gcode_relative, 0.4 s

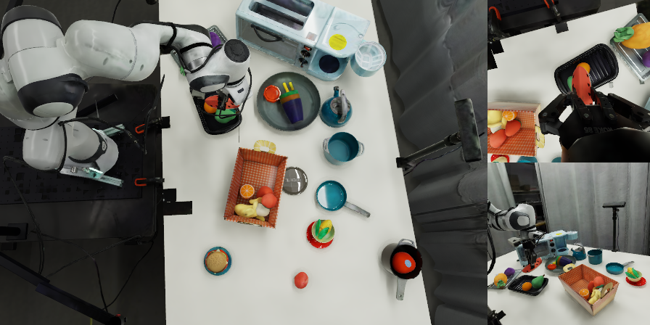R 463 151 149, -18 3 -98, 19 98 -1, 37. Camera 518 -342 1285, 1 23 -97, 100 -4 0

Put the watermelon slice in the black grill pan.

G91 G1 X-35.0 Y70.9 Z-43.9 A0.4 B2.9 C-3.0 S0.0
